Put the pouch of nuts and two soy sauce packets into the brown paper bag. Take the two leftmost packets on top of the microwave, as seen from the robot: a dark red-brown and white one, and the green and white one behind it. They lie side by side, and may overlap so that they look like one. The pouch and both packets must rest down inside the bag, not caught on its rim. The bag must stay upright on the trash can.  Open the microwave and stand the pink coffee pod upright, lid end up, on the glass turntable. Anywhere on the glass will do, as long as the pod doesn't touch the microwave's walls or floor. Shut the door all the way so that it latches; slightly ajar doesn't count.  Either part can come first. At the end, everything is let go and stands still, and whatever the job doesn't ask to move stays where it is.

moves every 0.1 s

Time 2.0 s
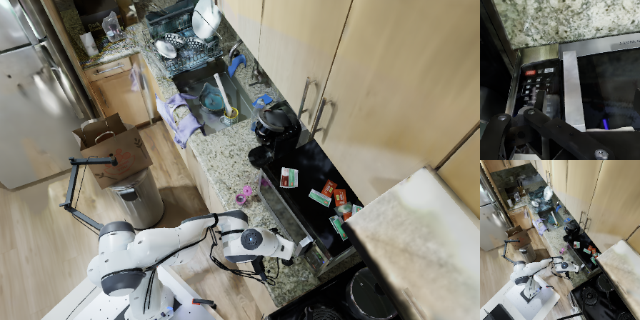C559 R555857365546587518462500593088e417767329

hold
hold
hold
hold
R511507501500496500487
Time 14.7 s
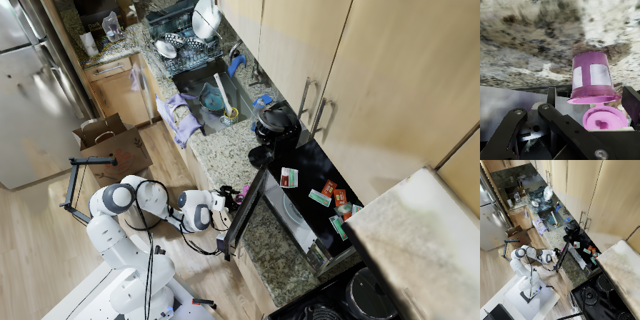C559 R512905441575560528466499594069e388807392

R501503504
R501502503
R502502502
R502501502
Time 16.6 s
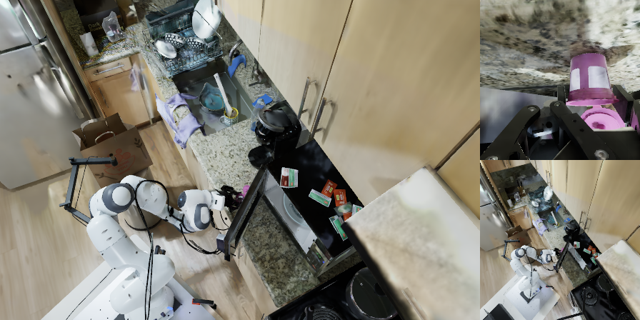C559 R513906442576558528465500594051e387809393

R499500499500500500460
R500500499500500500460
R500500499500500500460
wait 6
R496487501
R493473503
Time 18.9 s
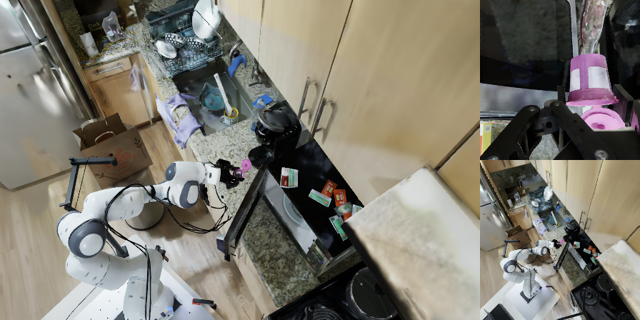C559 R509843443576559529464500593051e379780351

R503453502498498503490
R504474501499498502490
R505491501e506496497
R505499500e505497501
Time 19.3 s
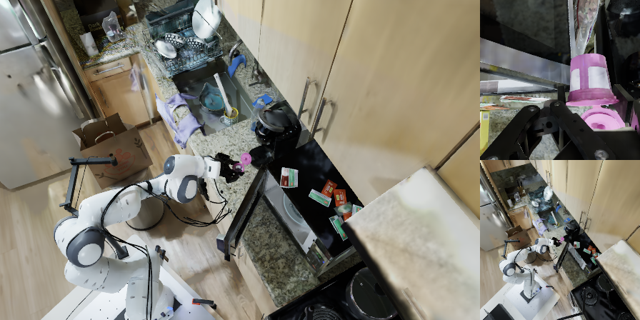C559 R509834443574560530463500593051e380778345

R505499500
R505499500
R505499500
R505498500
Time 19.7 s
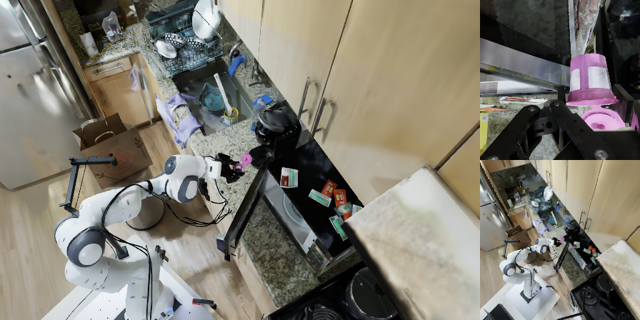C559 R509835443574560530462501593051e380778345

R504497500
R502498500
hold
hold
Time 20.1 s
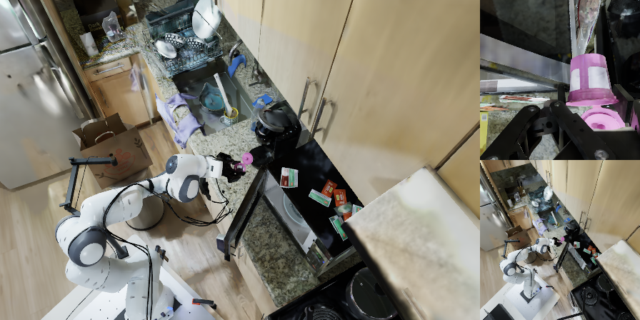C559 R510834443574561530462501593051e381778346

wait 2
R503481492498498502490
R507462485496495504490
R513460475494490508490
R516469469493486511490
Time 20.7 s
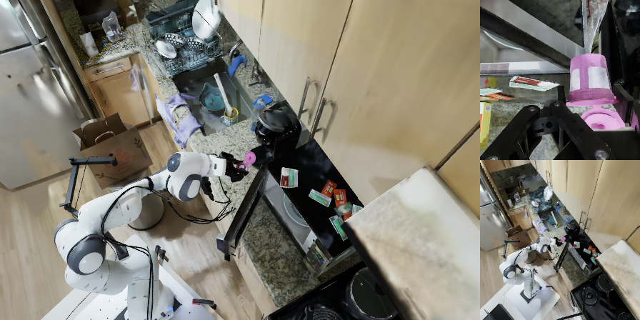C559 R513825439572563529460504592051e382776341

R519489467493484514490
R521503467492483514490
R521510468492483514490
R520511469492483513490
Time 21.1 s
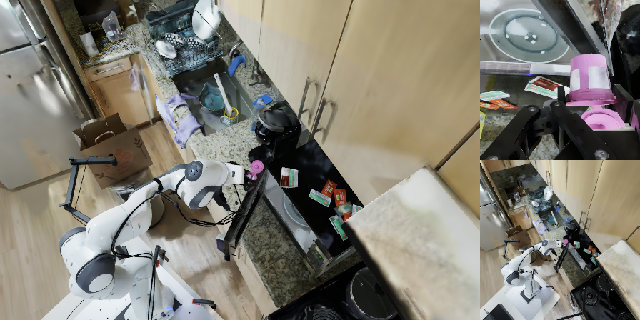C559 R520822426559574533446505584051e392771329

R520509469492483513490
R520507468492483513490
R521506467492483513490
R522505467492483512490
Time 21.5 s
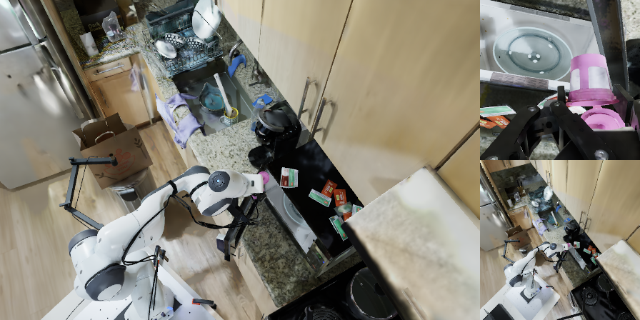C559 R526825414543584533432505574051e401769325

R523511468492484512490
R523516469492485512490
R519515479494489509490
R516524485495491507490
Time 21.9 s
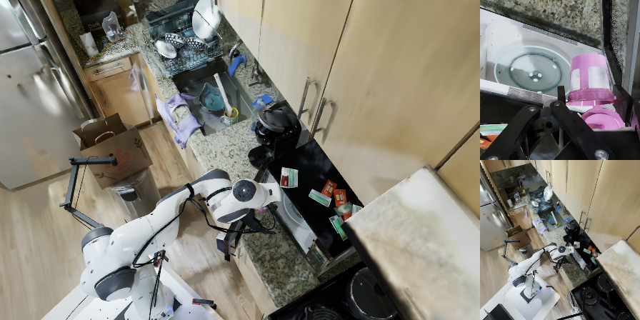C559 R533828402528591531422503562051e409767325

R513533489496493506490
R511539489497493505490
R508544492498496504490
R505548495499498502490
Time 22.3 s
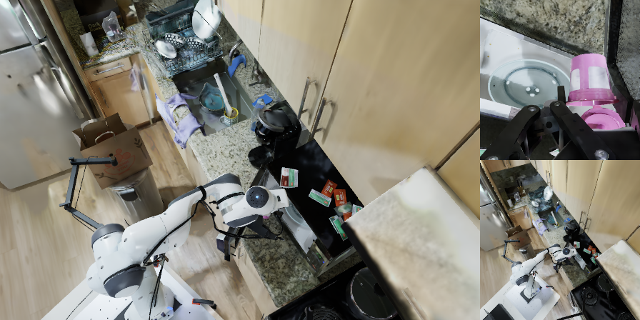C559 R536839399519594529417500555051e416767328

R502549498
R501551500
R501552501
R500551501
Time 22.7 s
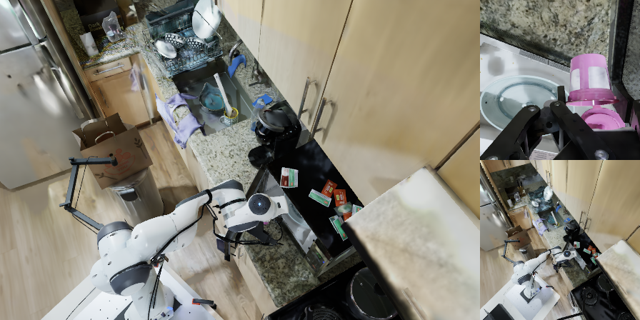C559 R536853398518594529416499555051e420767330

R498550502
R497548502
R490538504500503498490
R484528507500505498490
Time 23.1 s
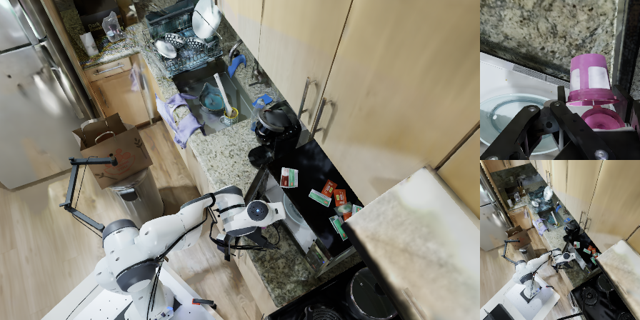C559 R535866399517594529416499555051e423767331

R472515510500510497490
R461507513501515497490
R466501509500514497490
R459499507500516497490
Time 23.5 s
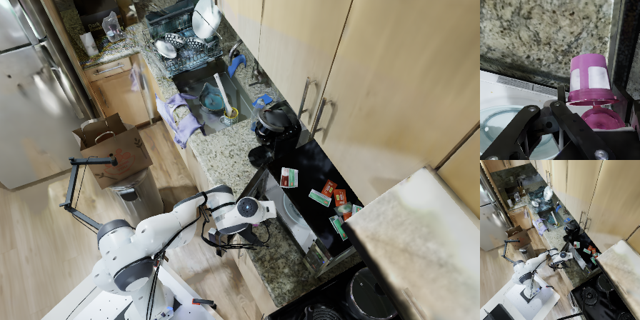C559 R527870403519594528422497562051e419767331

R457497505499518496490
R454498506499521496490
R452498508499523496490
R478497498502519491490
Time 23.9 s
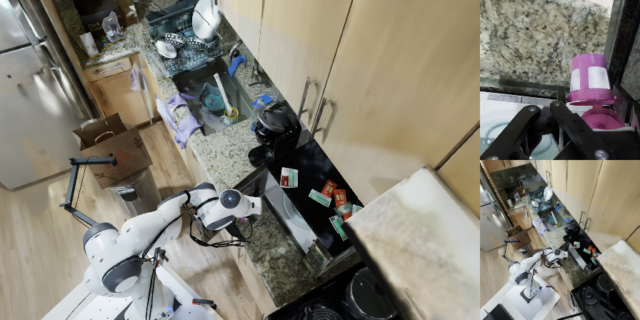C559 R515869408523594524433497574051e410767330

R505496487505516486490
R529496476507513482490
R540498472508512481490
R542498474509511481490
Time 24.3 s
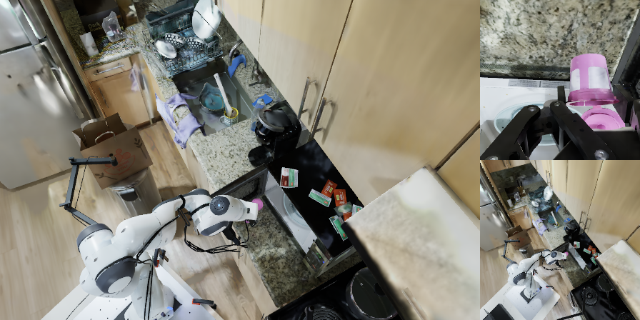C559 R522867404539588527442500582051e407767329

R541498477510509481490
R542499480510508482490
R542501482510507482490
R544504488509506483490
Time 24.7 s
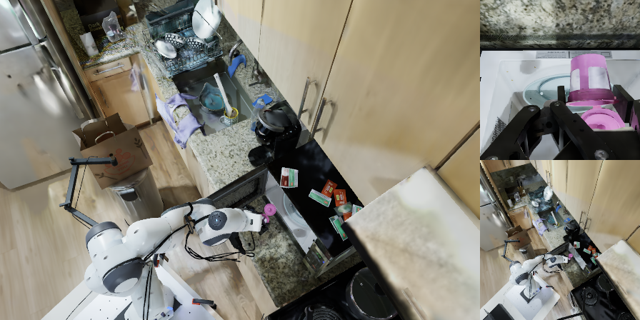C559 R536865398556576532450501586051e414767330

R546507494509505484490
R542508499508504486490
R542511508506502489490
R543513517506502491490
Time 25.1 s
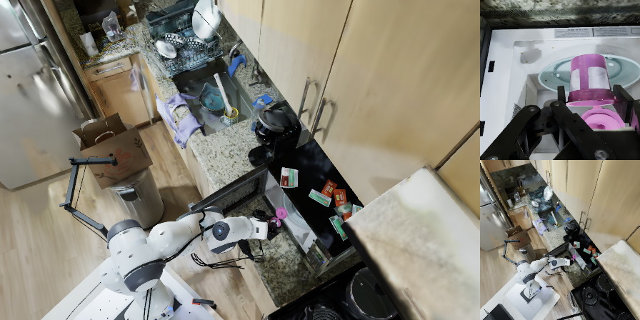C559 R549868396566567534453502588051e429768332

R541513524506501492490
R540516531505500494490
R538519535504499495490
R536520537504498496490
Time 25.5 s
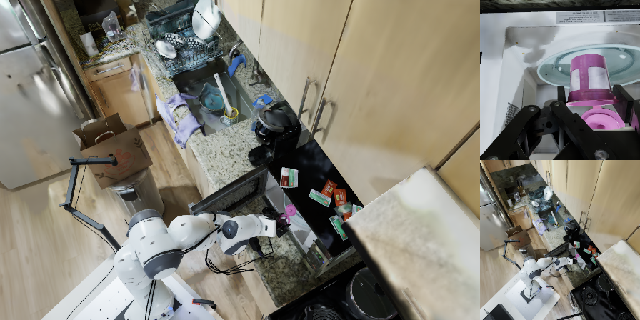C559 R558872401569563535454502589051e440770341

R536520538504497497490
R536520538505497497490
R534519537505497497490
R534521537505497497490
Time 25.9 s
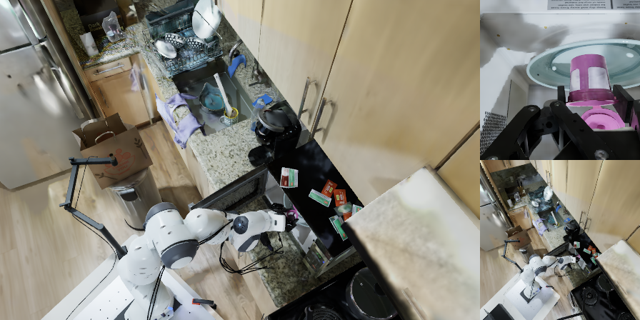C559 R570878410570562536452503587051e452777351

R533523538505497498490
R526518533505498498490
R521517527505498498490
R515515523505498498490
